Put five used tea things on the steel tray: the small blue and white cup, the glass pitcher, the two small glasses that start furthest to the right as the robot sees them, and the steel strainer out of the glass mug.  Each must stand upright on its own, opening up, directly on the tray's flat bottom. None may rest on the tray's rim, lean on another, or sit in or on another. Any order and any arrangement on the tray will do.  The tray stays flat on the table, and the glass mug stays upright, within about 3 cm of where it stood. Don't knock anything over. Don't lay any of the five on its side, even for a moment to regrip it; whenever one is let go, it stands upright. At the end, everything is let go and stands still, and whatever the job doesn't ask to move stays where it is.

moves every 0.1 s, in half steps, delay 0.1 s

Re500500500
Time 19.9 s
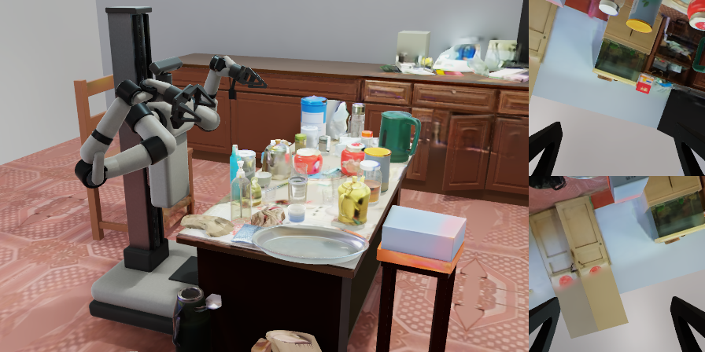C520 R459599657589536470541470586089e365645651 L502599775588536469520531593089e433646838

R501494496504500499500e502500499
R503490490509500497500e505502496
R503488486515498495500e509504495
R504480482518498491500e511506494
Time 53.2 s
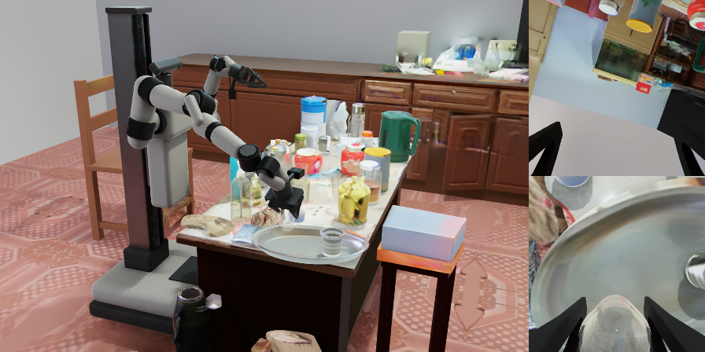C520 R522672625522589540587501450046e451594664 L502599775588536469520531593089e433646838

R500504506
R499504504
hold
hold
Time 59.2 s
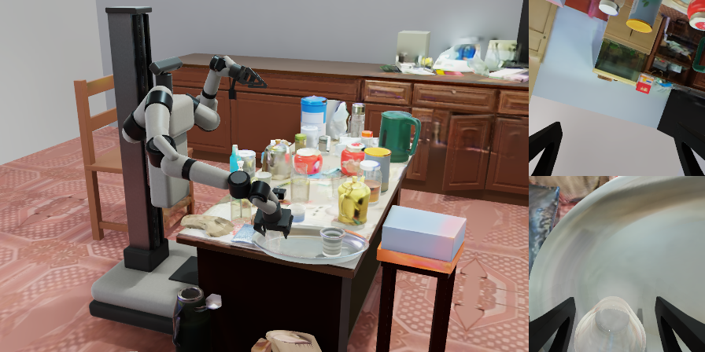C520 R511688625512589544597500475064e424624639 L502599775588536469520531593089e433646838

R499432504
R495432517499502503500
R498440535497504503500e480442497
R503448567495506504500e477436500
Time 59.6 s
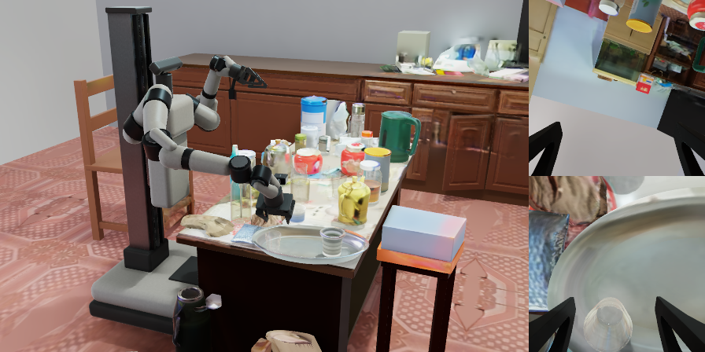C520 R513677628512589544597499474064e422618639 L502599775588536469520531593089e433646838

R511442583492508501500
R515446599491508499508
R510464603490512502508
R503488607491514505505
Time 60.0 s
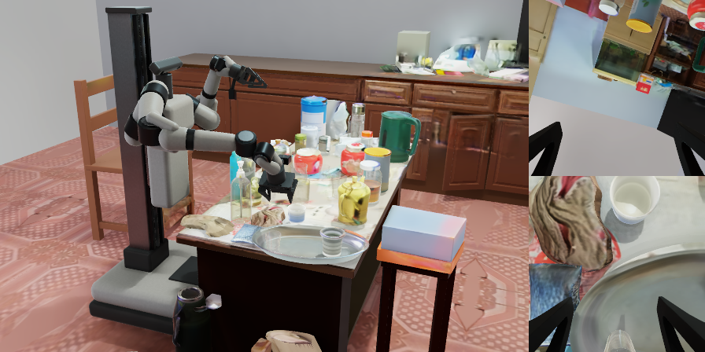C520 R515667647514591538595499469069e419608639 L502599775588536469520531593089e433646838

R501498608491512505500
R497510610491512505500
R495518621491510505500
R489520621491510505500
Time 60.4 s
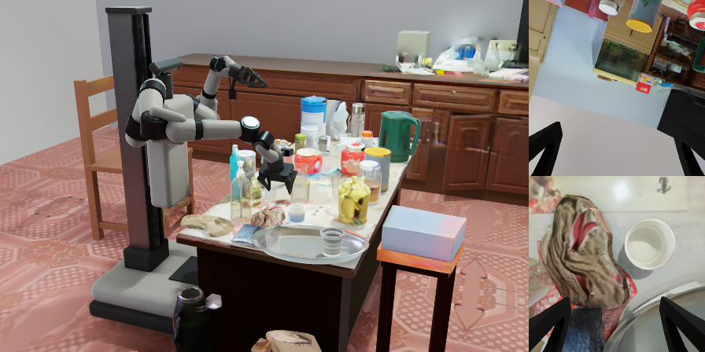C520 R515668667514594529591499458071e421604641 L502599775588536469520531593089e433646838

R487516617491512505500
R487510617491510505500
R485508618494510506500
R483506617494508506500
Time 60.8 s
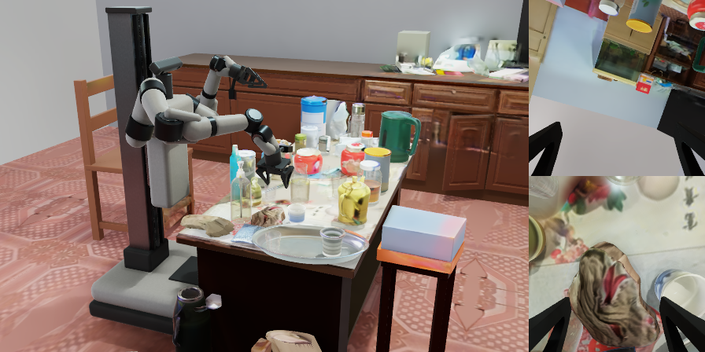C520 R513671692514597520586498448071e433608647 L502599775588536469520531593089e433646838

R483508611496506506500
R488504590498504505500
R489504570
R490502544501502502500
